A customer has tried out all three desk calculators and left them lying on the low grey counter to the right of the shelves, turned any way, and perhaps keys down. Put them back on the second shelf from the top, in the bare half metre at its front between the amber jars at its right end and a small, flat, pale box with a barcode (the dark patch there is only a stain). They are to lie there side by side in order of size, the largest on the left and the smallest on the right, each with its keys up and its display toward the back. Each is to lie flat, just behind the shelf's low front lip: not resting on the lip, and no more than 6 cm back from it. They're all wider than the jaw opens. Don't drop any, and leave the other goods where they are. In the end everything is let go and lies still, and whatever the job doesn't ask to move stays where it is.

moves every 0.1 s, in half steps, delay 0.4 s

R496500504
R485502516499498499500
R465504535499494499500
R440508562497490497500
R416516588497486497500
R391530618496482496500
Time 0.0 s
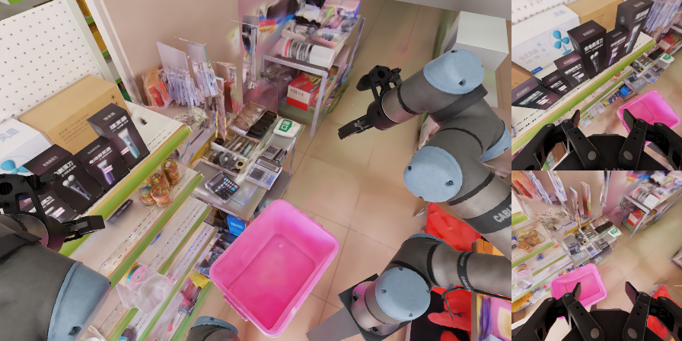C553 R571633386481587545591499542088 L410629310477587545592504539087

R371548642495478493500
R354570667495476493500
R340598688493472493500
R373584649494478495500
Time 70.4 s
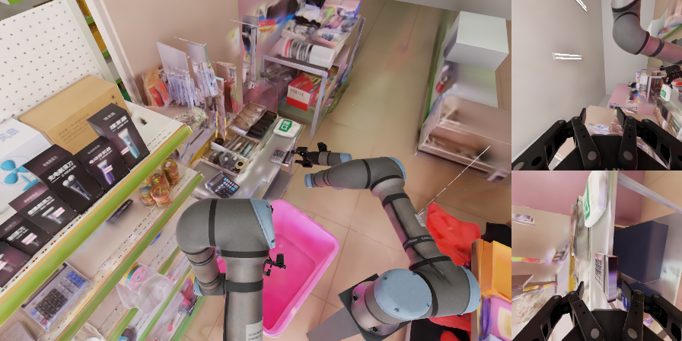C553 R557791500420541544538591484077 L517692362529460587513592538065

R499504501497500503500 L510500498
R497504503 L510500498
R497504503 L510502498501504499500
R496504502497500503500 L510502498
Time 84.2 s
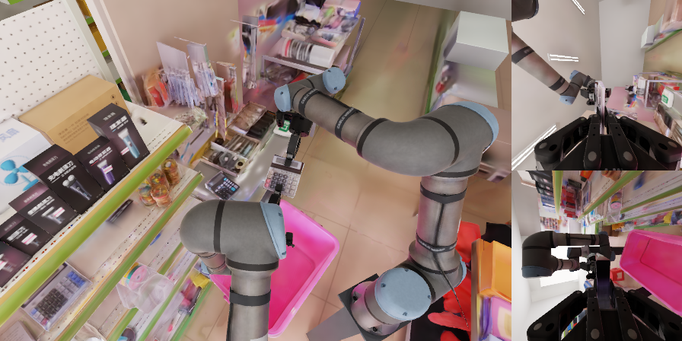C553 R531678391467548419517588544026 L526684376533464587512593534010

hold
hold
hold
hold
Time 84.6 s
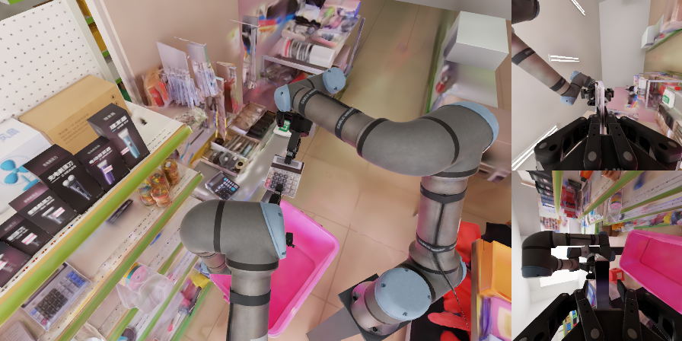C553 R531678391467548419517588545061 L526684376533464587512593534010

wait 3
R505494510
R508488518
R512482528
R514478535
R516476539
R517476540
R516478539
R525454547500500500512
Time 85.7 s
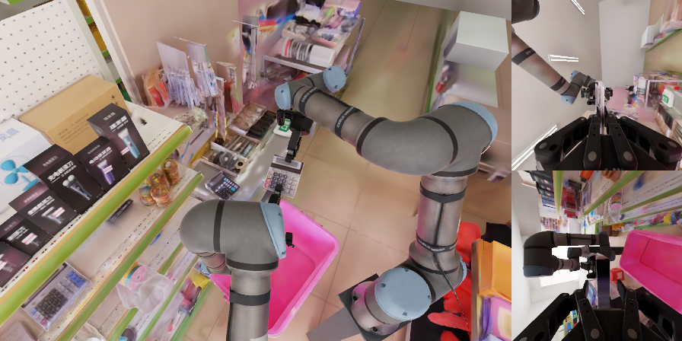C553 R532677393466548419517588544061 L526684377533464587512593534010

R533430555500500500512
R540410554500500500527
R543396548500500500527
R534416534500500500518
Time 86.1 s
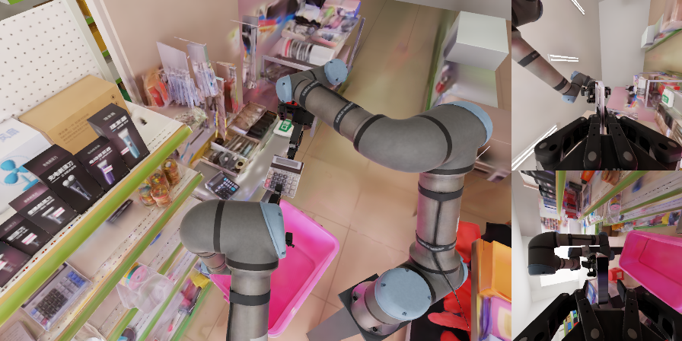C553 R534674398466548419517588544061 L526684377533464587512593534010

R525442520500500500515
R515466511
R509482505
R504492504
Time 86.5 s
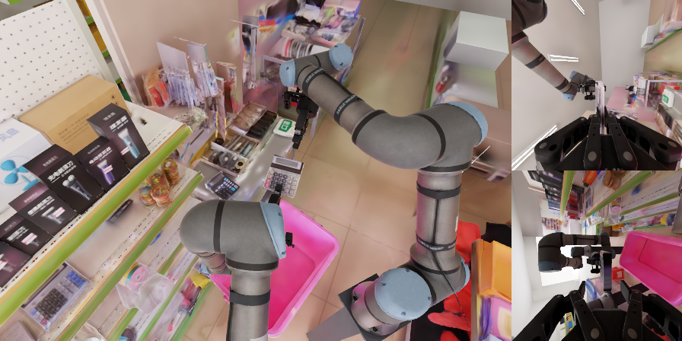C553 R538663404466547419517588544084 L526684377533464587512593534010

R503496503
hold
hold
hold
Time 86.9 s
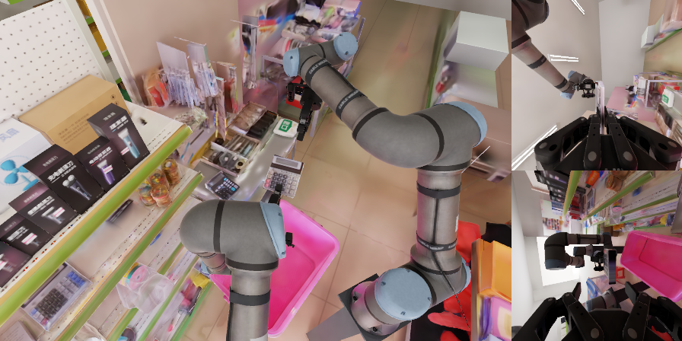C553 R540659405466547419517588544088 L526684377533464587512593534010

hold
hold
L489498503499498499491
L458498519494488495491
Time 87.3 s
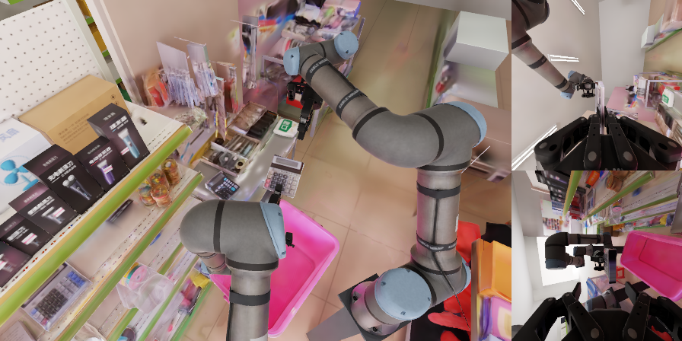C553 R540659406466547419517588544088 L525684377533464587512593534010

L408496538487472491491
L344496557478454488491
L282498565471434484491
L222504559464418480491
L271506542471432484491
L236512520467422483491
L211520492464412486491
L264518484470428488491
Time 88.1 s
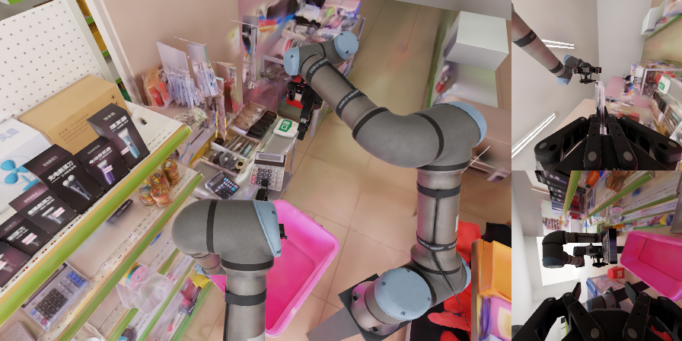C553 R540659406466547419517588544088 L506683384512471595511595527010

L235522454467416489491
L222524418464408489491
L278520425470426491491
L266520393469418493491
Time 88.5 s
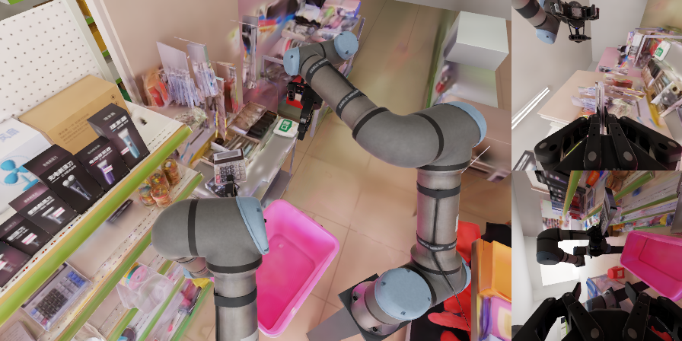C553 R540659406466547419517588544088 L474684386479485597510598517010

L272520366467416494491
L323514388474434495491
L328512371473432497491
L349508366474436498491
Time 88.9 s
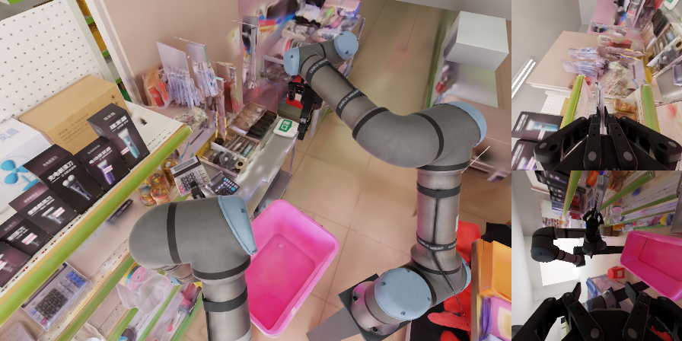C553 R540659406466547419517588544088 L444687379447499585510599508010

L366506368474440498491
L395504390480452498491
L430502422487466499491
L460502452492480500491
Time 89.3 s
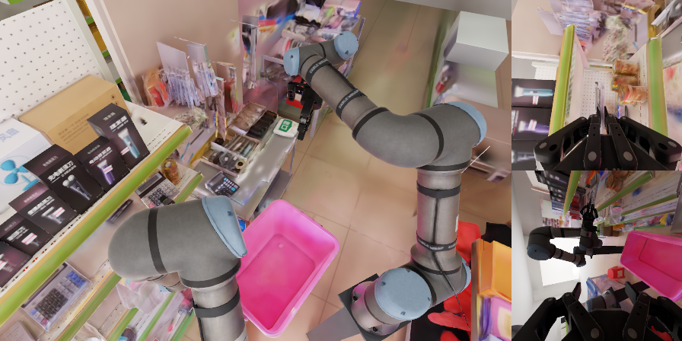C553 R540659406466547419517588544088 L422689364425509566511599499010

L478502474496488499491
L488502486497494500491
L493502493
L496502496
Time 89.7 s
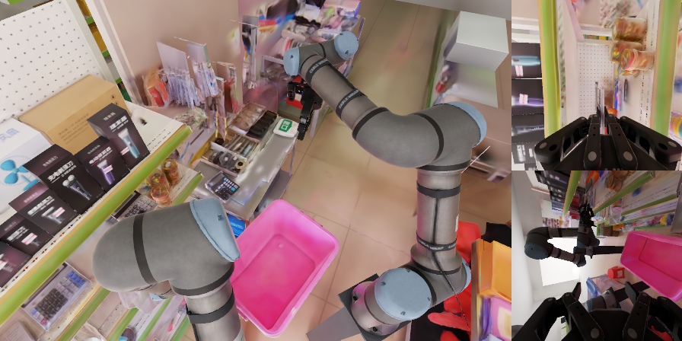C553 R540659406466547419517588544088 L410689352414513550512599494010

hold
hold
hold
hold
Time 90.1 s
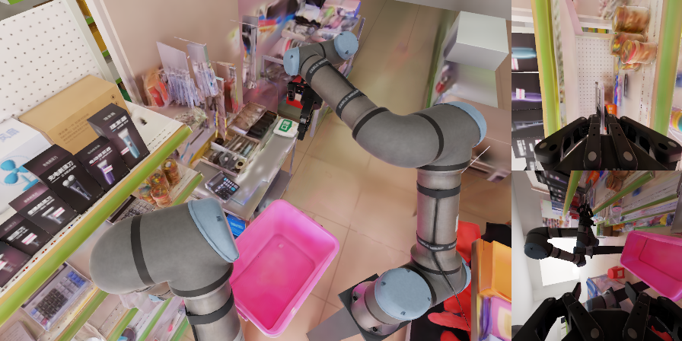C553 R540659406466547419517588544088 L409689350413514547512599493010

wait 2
L495508506500500497491
L486516512497500494491
L479524516495500493491
L475528521497500492491
L474532522497500492491
L473532524495500490491
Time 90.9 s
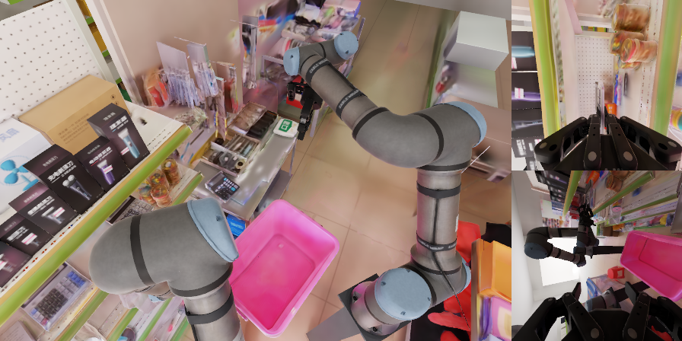C553 R540659406466547419517588544088 L408690350413515547513599493010

L471532522495500490491
L471532522495500490491
L471534522495500490491
L471534522495500490491
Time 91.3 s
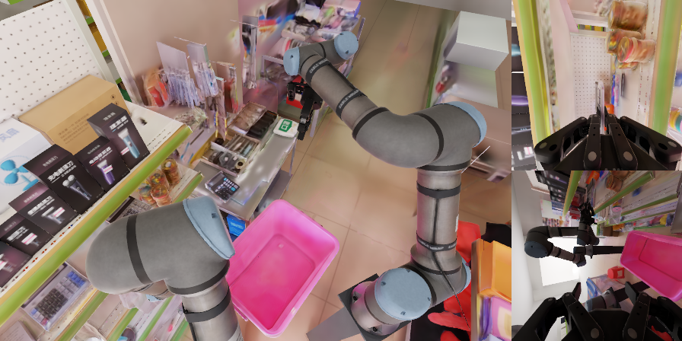C553 R540659406466547419517588544088 L406693353413518547516598491009

L470534524495502490491
L470534524495502490491
L470534524495500490491
L471532522497500492491
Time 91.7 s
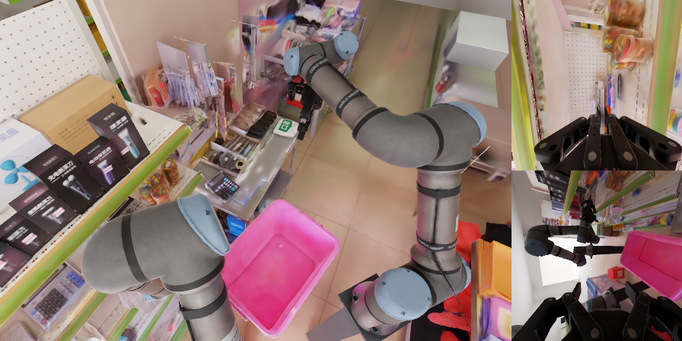C553 R540659406466547419517588544088 L402697355414523546520597489010

L471532522497500492491
L471534522497500492491
L471534522497500492491
L473536521495500490491
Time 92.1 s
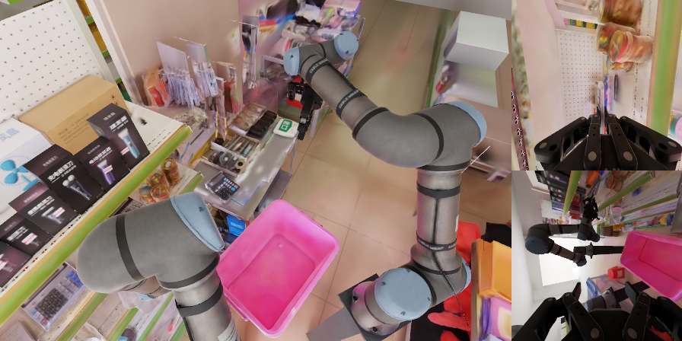C553 R540659406466547419517588544088 L399701358415527546524596486009

L473536521495500490491
L473534521495500490491
L474536519497500492491
L475538518497500492491
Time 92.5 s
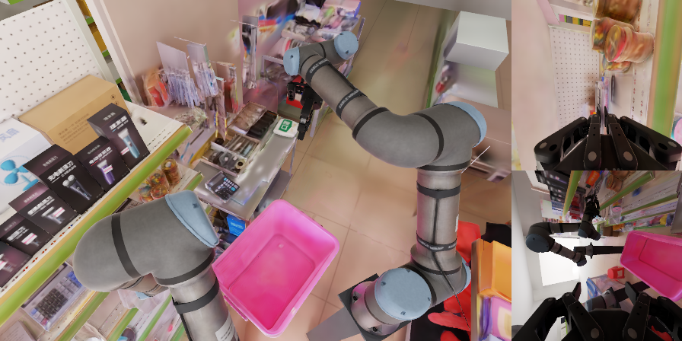C553 R540659406466547419517588544088 L395706360416531545527595485009

L477540517497500492491
L478540515497500492491
L485540511
L490536507
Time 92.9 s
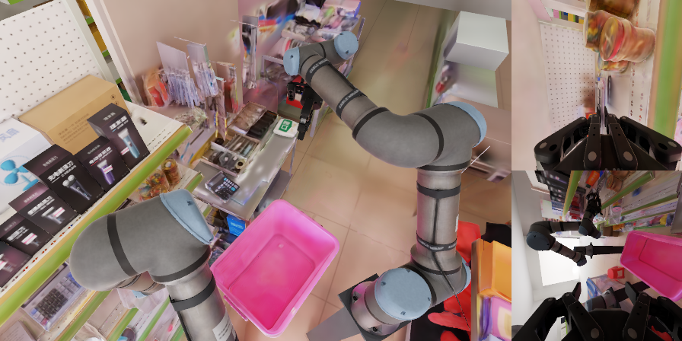C553 R540659406466547419517588544088 L392710363418535545530594483009

L493528505499500499514
L497518503
L499508501
hold
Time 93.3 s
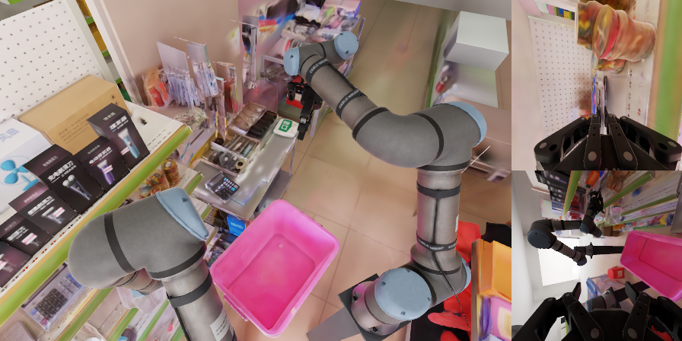C553 R540659406466547419517588544088 L390715364419538544533592481009

hold
L499498501501500501490
L499498501501500501490
L499498501503500500490
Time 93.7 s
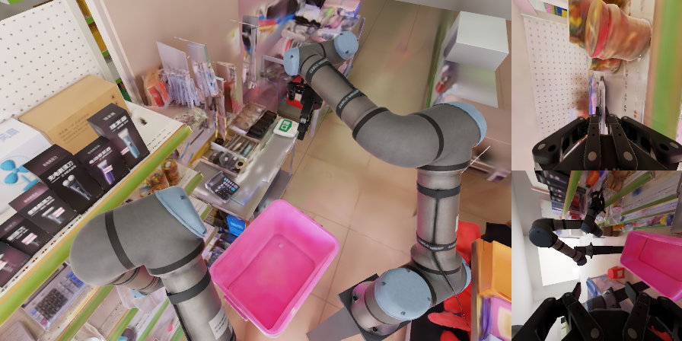C553 R540659406466547419517588544088 L389717364419539544534592481024

hold
hold
hold
hold
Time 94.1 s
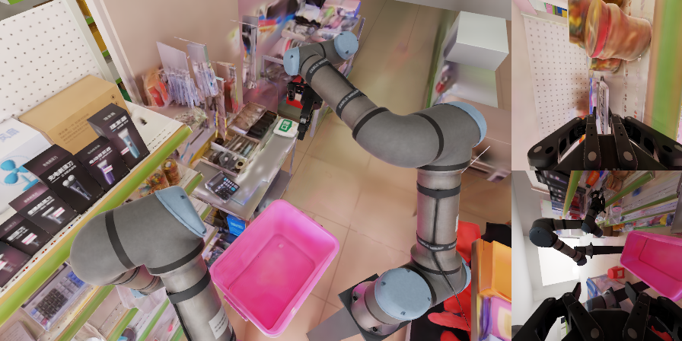C553 R540659406466547419517588544088 L389717364419538544533592481017

hold
hold
hold
hold
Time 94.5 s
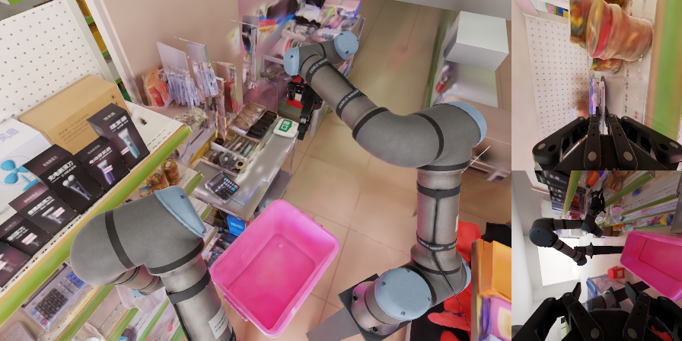C553 R540659406466547419517588544088 L389717365419538545533592482013

hold
L504500498494500492515
L507500495489500485515
L512510492485500475522
L517522491483500471522
L515522492486500474513
L522520488488500478510
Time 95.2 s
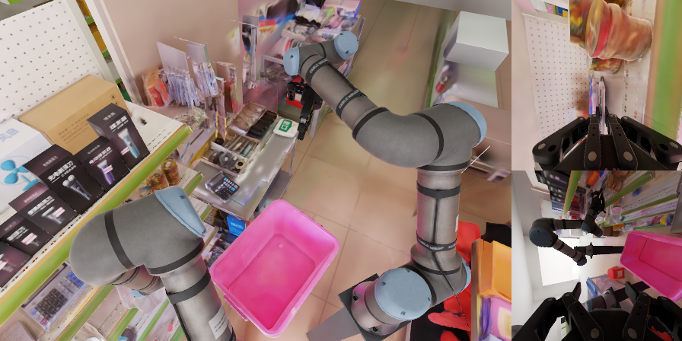C553 R540659406466547419517588544088 L389717364420540544535592481013

L528516485491500483505
L533506482494500489505
L537498480495500493505
L538494483
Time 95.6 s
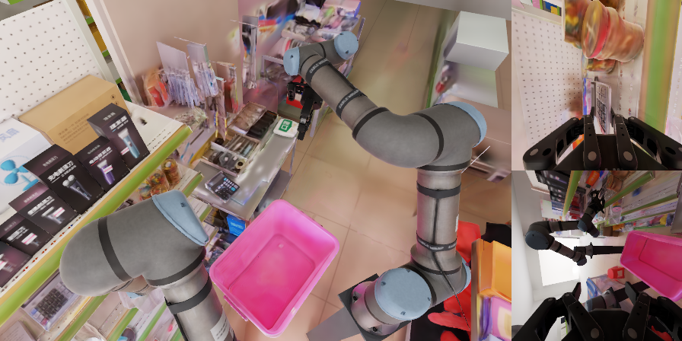C553 R540659406466547419517588544088 L391719363425551541545586475035

L542462479498500496514
L546430477498500496513
L550400475497500494525
L553376472497500494525
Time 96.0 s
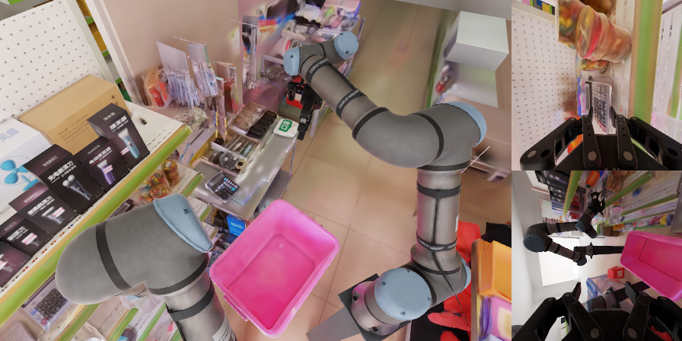C553 R540659406466547419517588544088 L395720361427556540549583473039

L542400479497500494517
L529428483498500496513
L517460491
L510480495
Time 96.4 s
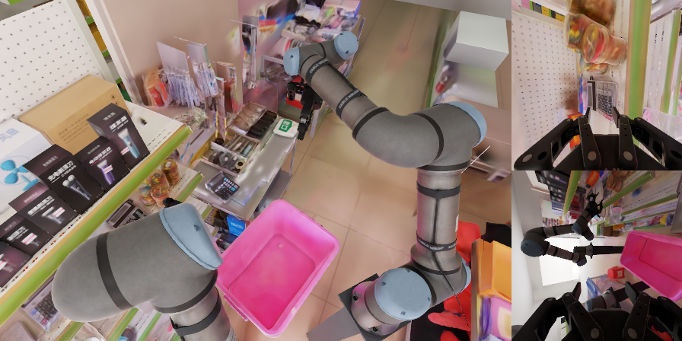C553 R540659406466547419517588544088 L400712359428558539551582472052

L504490498
L503496500
hold
hold
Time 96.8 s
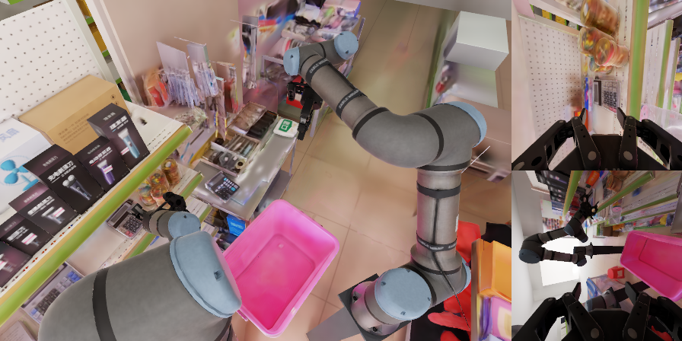C553 R540659406466547419517588544088 L403703357429559539552581471065

hold
hold
R499504501503498500500
R493516507
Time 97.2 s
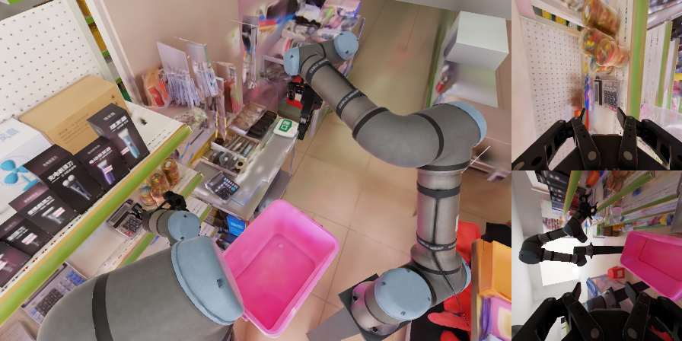C553 R540659406466547419517588544088 L404702357429559539552581472065

R485534516507496498500
R476558529511494497500
R465584541515492495500
R454610553522492493500
R443632565527490492500
R432652573532490492500
R421670582535490492500
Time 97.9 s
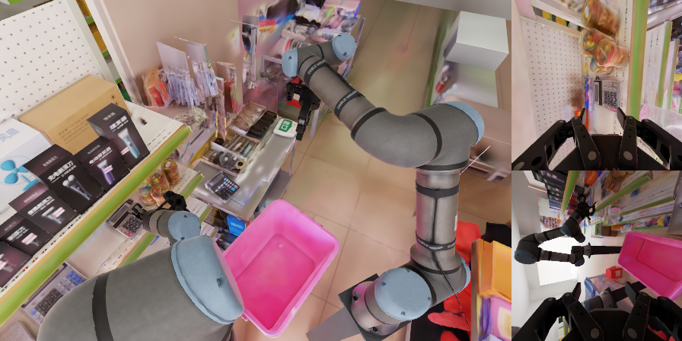C553 R538663408468551420517586548088 L404703357429559539552581472065

R410684591539490493500
R400694596542490493500
R389702599545492493500
R381708600549492494500
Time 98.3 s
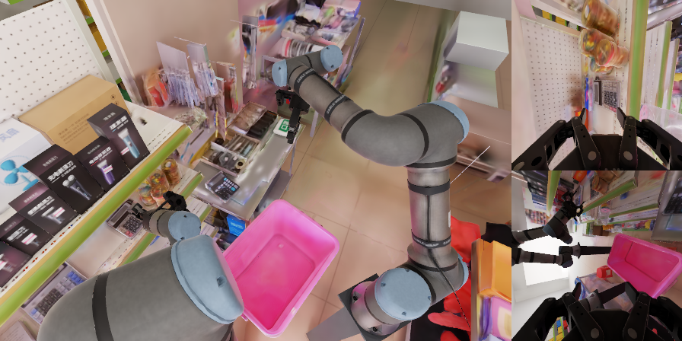C553 R531679416473561425517579558088 L404703357429559539552581471065

R372710600551494495500
R401660575539496496500
R397658573541498497500
R391658571541500500500
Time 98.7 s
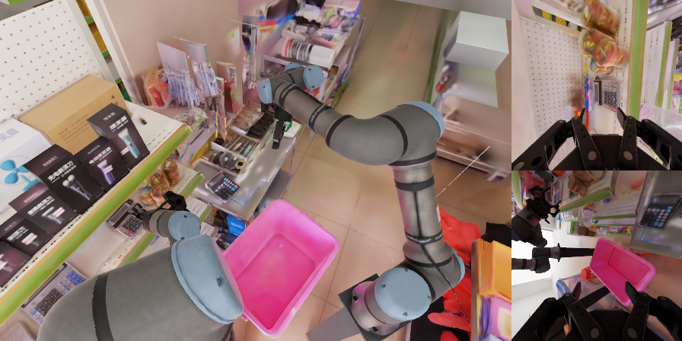C553 R519702428478574437517567572088 L404703357429559539552580471065

R377666574547502502500
R366672575550502505500
R361670571551504506500
R360662564550506508500
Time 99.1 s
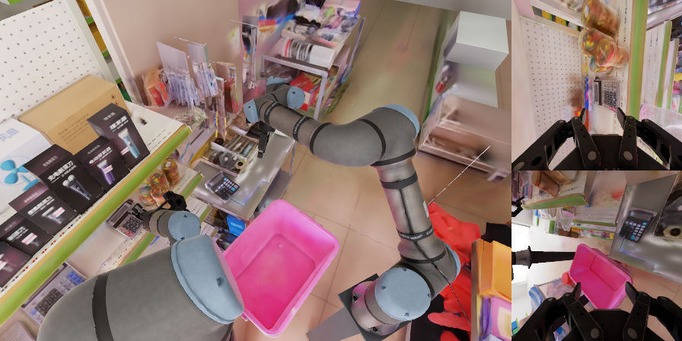C553 R506723438480585451516552584088 L404703357429559539552580471065

R362650555548508509500
R367636546546510512500
R376622538544510514500
R386608529540510515500
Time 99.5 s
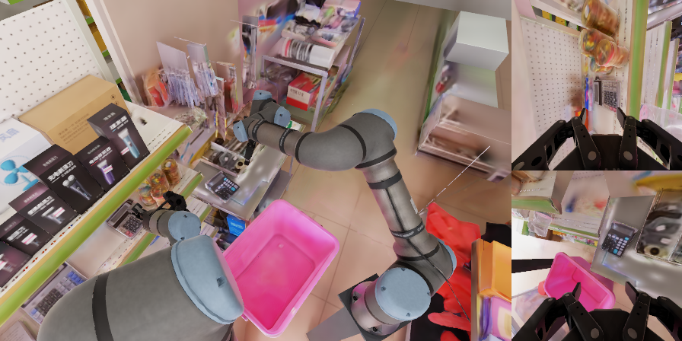C553 R490743447478593470516534593088 L404703357429559539552581471065

R396594521536510514500
R409580514533508514500
R421566509527508514500
R434554504522508512500
